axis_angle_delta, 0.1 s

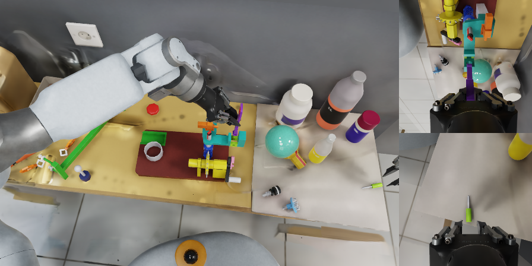R 263 -647 57, -3 22 -98, 99 -9 -6, 29. L 459 -194 271, -18 -61 -77, 95 -30 2, 16. Camera 84 -4 991, 45 -10 -89, -23 -97 0

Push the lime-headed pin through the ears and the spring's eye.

right position: -0.2 0.5 -1.2; rotation: 0.69 -0.33 -0.64 0.5; gripper: 2.9
left position: 0.0 0.0 0.0; gripper: 0.0
